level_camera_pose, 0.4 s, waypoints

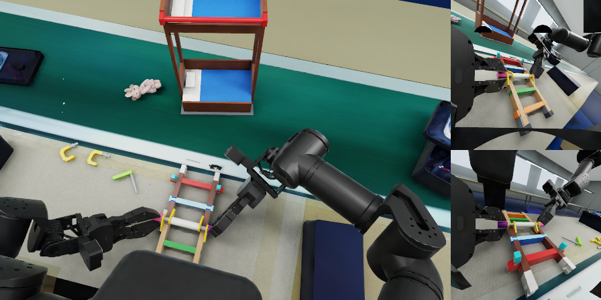R -27 844 126, -66 47 -59, 13 84 52, 22. L -195 840 153, 80 50 34, -13 69 -71, 22. Camera 881, 0 92 39, 100 0 0
R493711282434547441513584552022 L451710288580550534487569429022

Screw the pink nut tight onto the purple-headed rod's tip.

R493711282434546441513584552038 L451710288580550534487569429000
